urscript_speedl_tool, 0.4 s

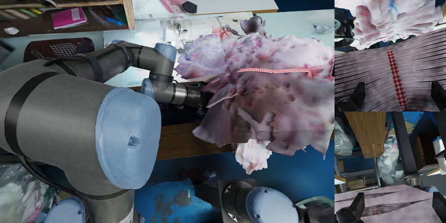R 480 626 258, -85 45 -27, 21 -18 -96, 88. L 235 592 297, 95 31 2, 4 -20 98, 87. Camera 792, 3 92 38, 100 -3 0

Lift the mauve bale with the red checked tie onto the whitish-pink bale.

speedl(in_tool([0.023, 0.010, -0.036, 0.03, 0.00, 0.00]), a=5) # right
rq_move(0) # right
speedl(in_tool([-0.007, 0.006, 0.044, 0.02, -0.01, 0.01]), a=5) # left
rq_move(1) # left
